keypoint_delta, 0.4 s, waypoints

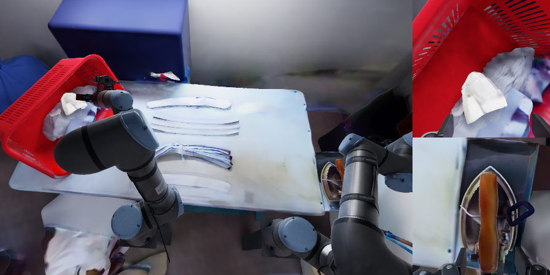R 661 893 304, 0 100 0, 100 0 6, 57. L -536 850 651, -75 52 41, 66 66 37, 87. Camera 1072, 2 88 47, 100 -2 0

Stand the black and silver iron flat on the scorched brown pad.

done
